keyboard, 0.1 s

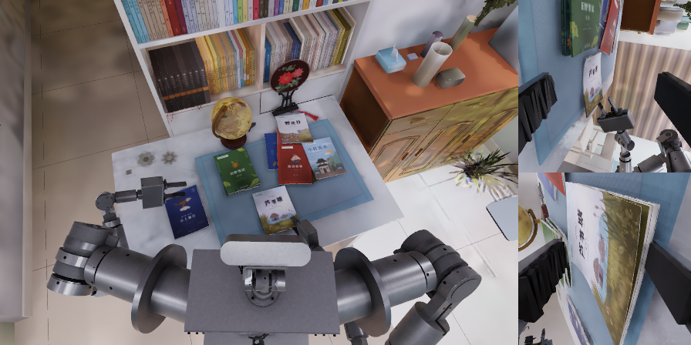R 188 1294 428, -37 53 76, 22 84 -49, 53. L -302 1198 549, 92 28 29, 24 -95 19, 68. Camera 1358, 2 88 47, 100 -2 0

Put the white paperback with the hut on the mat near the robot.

R> a1 f2 w1 k1 z16
